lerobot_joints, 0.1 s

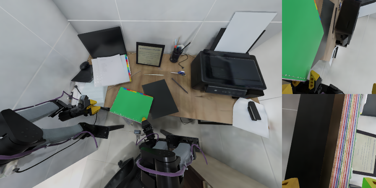R joints 98 128 13 77 66 -59, 116 -46 0, 86 45 -25, 19 18 97, 50. L joints 49 86 30 -82 67 40, 171 275 129, 51 -82 -26, 29 -12 95, 65. Camera 102 -59 628, 33 9 -94, 11 -99 -6
{"right_j1.pos": 97.8, "right_j2.pos": 127.8, "right_j3.pos": 13.2, "right_j4.pos": 76.8, "right_j5.pos": 65.9, "right_j6.pos": -58.8, "right_grip.pos": 54, "left_j1.pos": 48.9, "left_j2.pos": 85.7, "left_j3.pos": 30.4, "left_j4.pos": -82.4, "left_j5.pos": 67.3, "left_j6.pos": 39.5, "left_grip.pos": 70}

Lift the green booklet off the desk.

{"right_j1.pos": 97.3, "right_j2.pos": 127.8, "right_j3.pos": 13.8, "right_j4.pos": 80.0, "right_j5.pos": 63.6, "right_j6.pos": -59.7, "right_grip.pos": 53, "left_j1.pos": 48.9, "left_j2.pos": 85.7, "left_j3.pos": 30.4, "left_j4.pos": -82.4, "left_j5.pos": 67.3, "left_j6.pos": 39.5, "left_grip.pos": 69}
